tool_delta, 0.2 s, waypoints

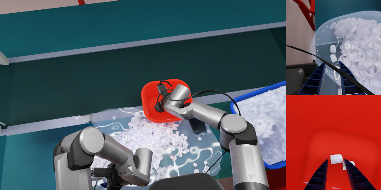R 110 1084 437, -12 94 31, 94 0 35, 38. L -175 1008 56, -63 77 -10, -8 7 99, 30. Camera 1102, 0 91 42, 100 0 0

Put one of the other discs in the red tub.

R493512444502500491499 L500499500501500499499
